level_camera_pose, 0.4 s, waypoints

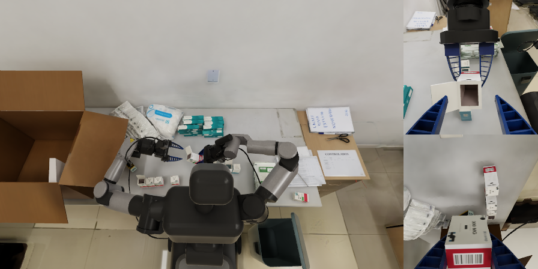R -36 1151 462, -61 79 5, -7 0 -100, 41. L -133 1069 463, 93 37 -6, -7 1 -100, 57. Camera 1429, -1 88 48, 100 1 0
R491788365439579505493500400041 L467767366593537494493501400057

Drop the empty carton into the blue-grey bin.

R529792357456590507489502401037 L466767366592538494493500400060
